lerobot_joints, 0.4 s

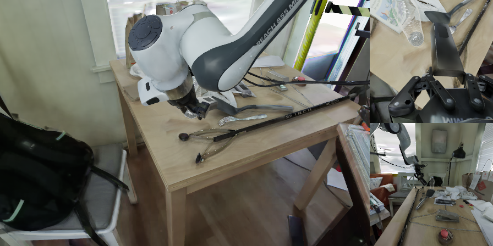R joints -26 39 33 -105 -56 111 -34, 583 -86 139, -16 -52 -84, -95 31 -1, 54. Camera 476 466 557, 18 -75 -63, -97 -25 2
{"j1.pos": -26.0, "j2.pos": 38.8, "j3.pos": 32.7, "j4.pos": -104.7, "j5.pos": -55.9, "j6.pos": 110.9, "j7.pos": -33.5, "grip.pos": 61}

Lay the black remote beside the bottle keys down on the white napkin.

{"j1.pos": -34.7, "j2.pos": 29.5, "j3.pos": 32.6, "j4.pos": -119.3, "j5.pos": -60.7, "j6.pos": 122.0, "j7.pos": -41.3, "grip.pos": 16}
